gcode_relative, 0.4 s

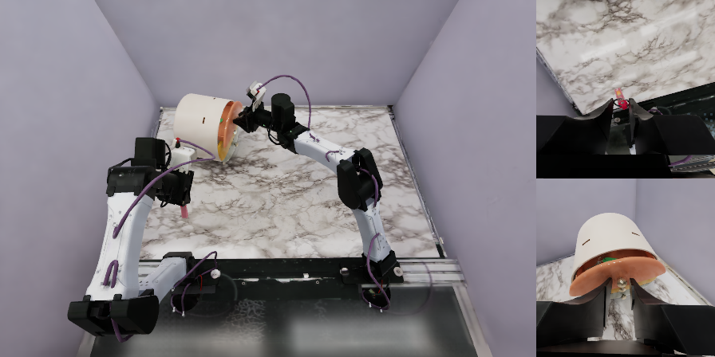R 495 139 227, 48 87 -6, 87 -49 -3, 33. L 196 295 204, 43 -14 -89, -30 -95 0, 30. Camera -113 44 852, 49 -1 -87, -1 -100 0

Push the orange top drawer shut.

T1 G91 G1 X2.6 Y9.2 Z0.2 A0.0 B0.0 C0.0 S33.1
T2 G91 G1 X0.0 Y0.0 Z0.0 A0.0 B0.0 C0.0 S15.1
